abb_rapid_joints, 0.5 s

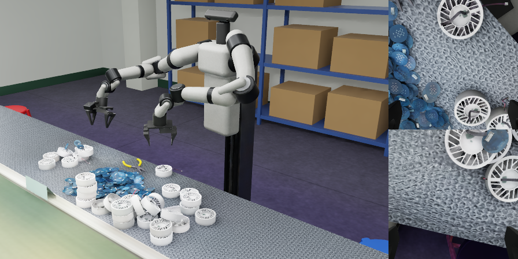R joints 12 71 20 -120 21 69 -50, 442 -433 157, 24 10 -97, 42 -91 1, 89. L joints -46 41 -70 -125 -29 37 -78, 383 8 181, -7 -11 -99, -83 56 0, 90. Torso joints 680. Base. Camera 1286 1334 824, -60 -73 -34, -77 63 0
T_ROB_R: MoveAbsJ [11.6,71.0,19.5,-120.3,21.0,69.3,-50.1], vmax, fine, tool0;
T_ROB_R: g_MoveTo 89.0;
T_ROB_L: MoveAbsJ [-45.8,41.4,-69.9,-125.1,-29.2,36.8,-78.1], vmax, fine, tool0;
T_ROB_L: g_MoveTo 89.5;
Set_torso [680.0];
Set_base [0.0,0.0,0.0];

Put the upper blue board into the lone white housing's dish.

T_ROB_L: g_MoveTo 89.3;
Set_base [24.0,-1.9,0.8];
